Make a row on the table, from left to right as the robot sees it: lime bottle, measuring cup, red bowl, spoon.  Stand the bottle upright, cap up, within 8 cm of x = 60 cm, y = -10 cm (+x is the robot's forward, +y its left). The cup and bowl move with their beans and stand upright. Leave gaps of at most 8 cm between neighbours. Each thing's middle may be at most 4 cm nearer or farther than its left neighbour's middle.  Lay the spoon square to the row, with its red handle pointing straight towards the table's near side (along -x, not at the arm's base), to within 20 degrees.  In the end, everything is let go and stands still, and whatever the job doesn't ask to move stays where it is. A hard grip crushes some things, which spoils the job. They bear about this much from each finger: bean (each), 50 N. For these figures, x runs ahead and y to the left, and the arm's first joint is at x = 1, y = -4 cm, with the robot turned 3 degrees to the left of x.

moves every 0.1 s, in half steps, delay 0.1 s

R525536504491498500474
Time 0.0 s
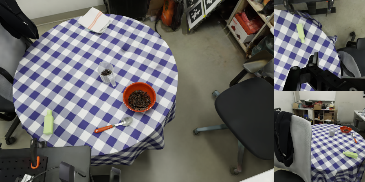C563 R361621333492598480400493505087e377520232

R548572508485494499474
R564624512474490497477
R575660518470488497488
R567670518468488496500
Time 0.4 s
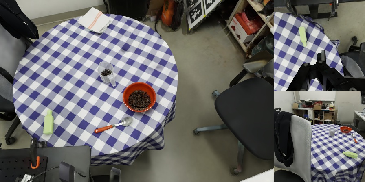C563 R366631333492596473400493504063e377520240

R560664519469486494500
R552650521471486495500
R550638525473486495500
R549634527473488495500
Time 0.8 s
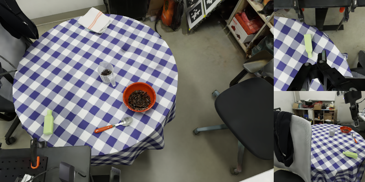C563 R373655333496591458400495500062e377523263

R551634528473488495500
R551636528475488496500
R551638528475488496500
R552640526476488494500
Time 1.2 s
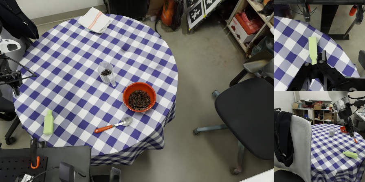C563 R378672333500586448400497496062e377530282

R550640525476490494500
R550640525478490495500
R549642527478490495500
R550642525478490495500
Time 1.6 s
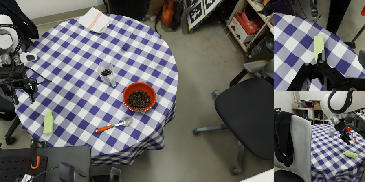C563 R384694334504578438400499492062e377546302

R550642525480490496500
R543614521484490496500
R535582519488492498500
R527544517492494498500
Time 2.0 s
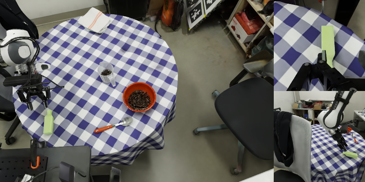C563 R389714336508573432401500488062e377563314

R521514516494496499500
R518496512
R516488509
R516490504
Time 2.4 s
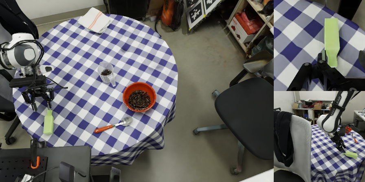C563 R390718337509572431401500487062e377569317

R515492501
R512494500
R509498500
hold
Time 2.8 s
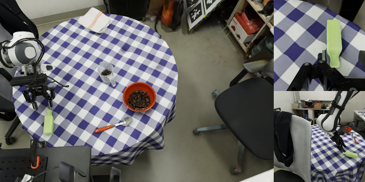C563 R391717338509571430401500487062e378569317

hold
hold
hold
hold
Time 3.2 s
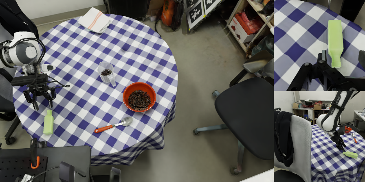C563 R392717338510571430401500486062e378570317

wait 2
R504518480
R511538458
R513556443
R513566434
R511560442
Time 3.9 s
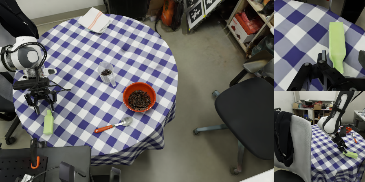C563 R393721333510569429401500486062e378572318

R507548454
R505532471505502498500
R503520481507502499500
R503512490507502499460
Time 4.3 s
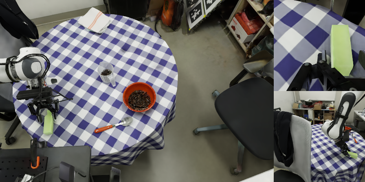C563 R394728326510569428401500486062e379575319

R501506494507502499460
R500504496505502498460
R500504496505502498460
R500486496505502498461
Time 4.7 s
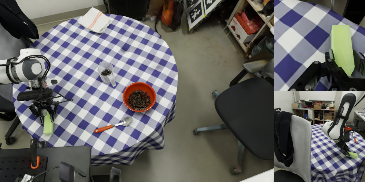C563 R394729326510569428401500486034e379575319

R500468496504502500470
R500444496504502500470
R500422496504502500470
R500430496
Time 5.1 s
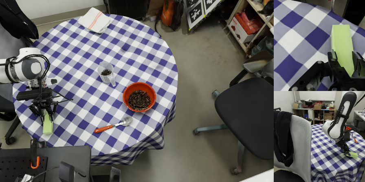C563 R394727326510570429401500486030e379574319

R499444490
R498462487
R499476486
R499482486
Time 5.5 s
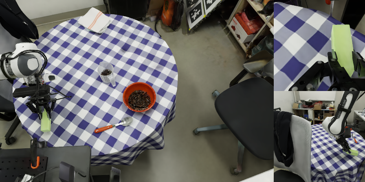C563 R394721327509571430401500487030e379568316

R500484488
R499484493
R500486496
R501490498
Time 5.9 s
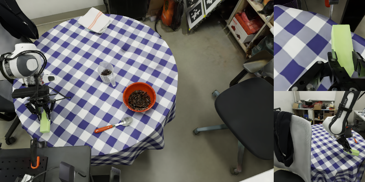C563 R394720325509570430401500487030e379567316

R500494500
hold
hold
hold
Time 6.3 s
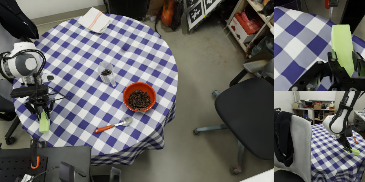C563 R394718325509571430401500487030e379565315

hold
R500504500
R500504500
R500504500
R500504500
R500504500
R496476520505494516490
R494448540508486532490
R487428575518472560490
R481412601524464581490
R478424611529460589490
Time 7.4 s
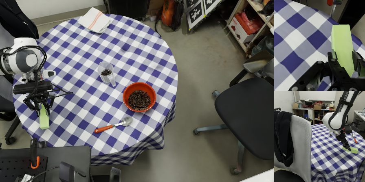C563 R394714331504574433404485477030e383562313

R475442609533460591490
R471466603537460586490
R467484598539458583490
R464496599543458580490
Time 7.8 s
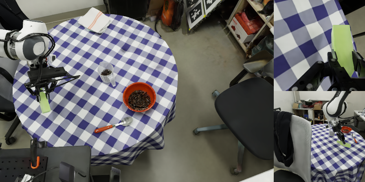C563 R393705344487581443422456456030e394557308

R464504603548458579490
R464514608554458577490
R467522612557458574490
R467528614561460572490
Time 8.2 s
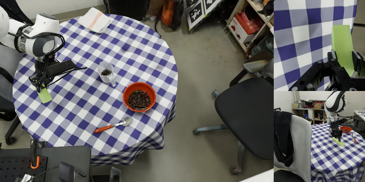C563 R391703357466583455459444428030e405560305

R466532616565460569490
R468536617568462567490
R469540615569464565490
R471542603564470553490
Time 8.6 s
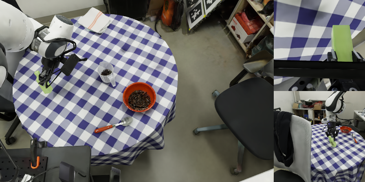C563 R388705369448579469495460408030e416568304

R474542593559478546490
R476540578549484536490
R477536567542490527490
R480534557534494521490
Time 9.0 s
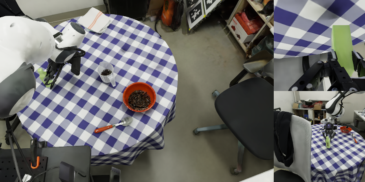C563 R387710378436574479514485402030e424579304

R480532549529496518490
R484530537522498514490
R486532529515502510490
R488532526511504506490
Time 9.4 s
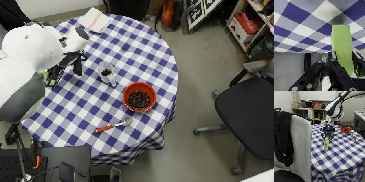C563 R386714381432572484519496402030e427585304

R488530526507506504490
R490528527507506504490
R491524525505504503490
R491522525505504503490
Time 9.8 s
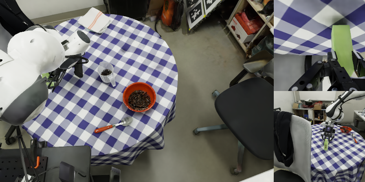C563 R385717381431571485519497402030e427588304

R492520523506504501490
R490516522506502501490
R490514522506502501490
R492512523506502501532
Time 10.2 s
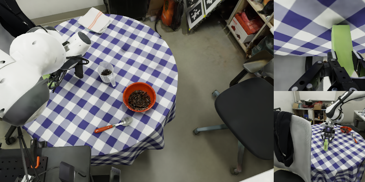C563 R385718381431571485518497402030e427589304

R492512523506502501532
R491512520506502501532
R489510519506502501524
R491508513504502502514
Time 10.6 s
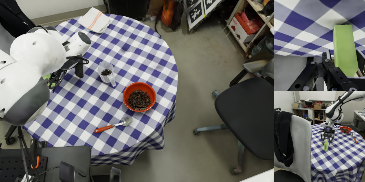C563 R385719382431571486518498402052e427590304

R495506509
R501502503
R505502498
R506500497
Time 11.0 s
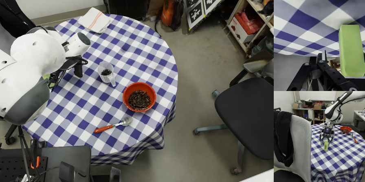C563 R384720384430570488517500401062e426591305

R505500496
hold
R499498497
R499496497
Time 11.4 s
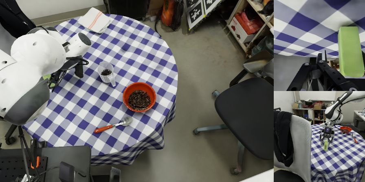C563 R384720384430570488517500401062e426591305

R499496497
R499496497
R499496497
R529460502
R558424506
R578404508496502495500
R587394507492506493500
R618416505472528476500
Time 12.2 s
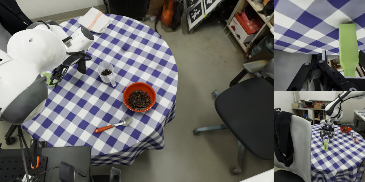C563 R391713387431572489516501401062e427587304

R645442506456550460500
R654464506451560453474
R650476509453562449474
R641484508459560450477
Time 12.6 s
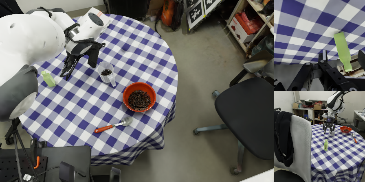C563 R413704390443581491492484402054e425579303

R638490509462560452487
R641496508467562452500
R648500508470564450500
R653506508475566450500
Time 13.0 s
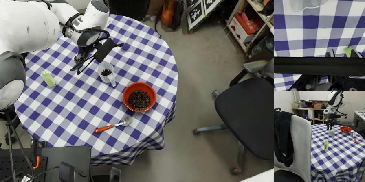C563 R433700393460591492458474413036e420575305

R655508509478566449500
R658512511483566452500
R661516514486566454500
R629524511491548466500
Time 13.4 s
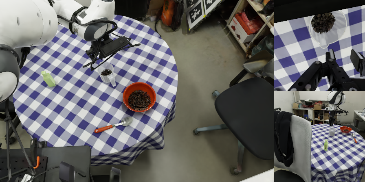C563 R455697396479598494427481434036e418576307

R595534506496532477500
R556540501497518485500
R534542496496510491500
R523538492495508493500
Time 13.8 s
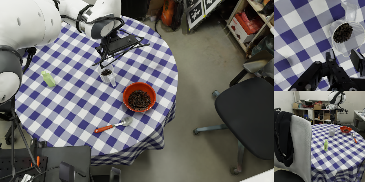C563 R467696398488599496417488446036e418579308

R519534490495506493500
R518532487494506494500
R518532487494504494500
R516530488496504495500
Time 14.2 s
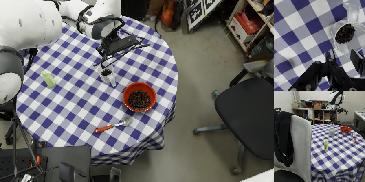C563 R468698398490599496416489447036e418581309

R511522492
R506510497
R505500498
R502494501
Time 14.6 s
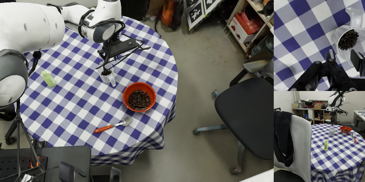C563 R470702397492599494415490449036e418583309

R499494502
R496496500
R491498500
R492498498
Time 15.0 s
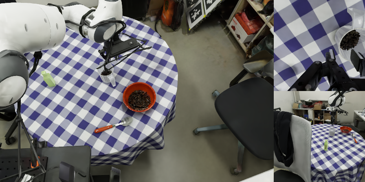C563 R471701397492600495415490449036e419583309

R495498497
R496498495
R498498495
R498498495
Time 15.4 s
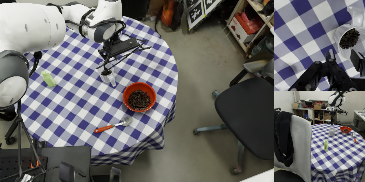C563 R470701398492600495415490449036e419584309

R495524493
R489550492
R489572492
R491586495
R496578500
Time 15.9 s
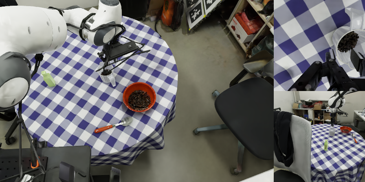C563 R468706396490599494415489449036e419585309

R500564504
R504544509
R507528513
R508516515504498497464
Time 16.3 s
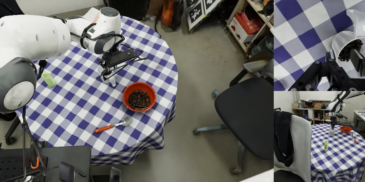C563 R467715394490599493415488449036e420590310

R508510515504498497464
R508508514503498499467
R508508514503498499477
R508510511503500499488
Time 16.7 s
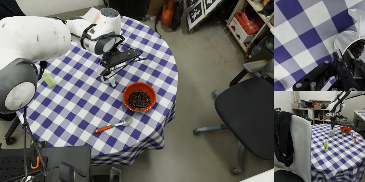C563 R467716395490599493415488449008e420591310

R506510510
R504492509
R505472507
R503448504
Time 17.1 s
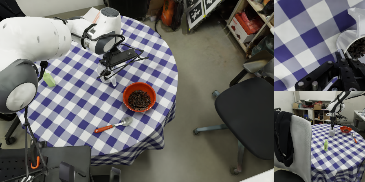C563 R468716396491599494415489449004e420591310

R501426503
R497432496
R492446489
R487466482
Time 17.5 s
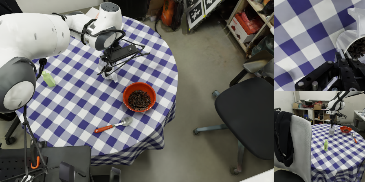C563 R470710398492600496415492449004e419589310

R485478478495498504496
R485484478494498503496
R486482479495498504496
R487482482
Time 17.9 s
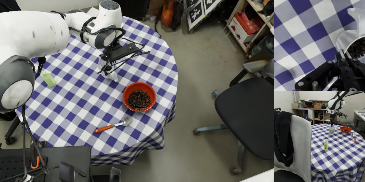C563 R469709398492600496415491449004e419588310

R488486484
R491492488
R495500493
R499504497
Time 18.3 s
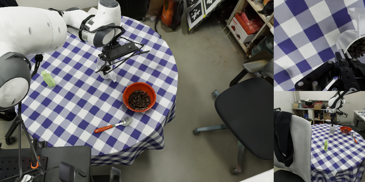C563 R468706396491599494415489448004e419585309

R502506501
R503504504
R502502505
R501502507
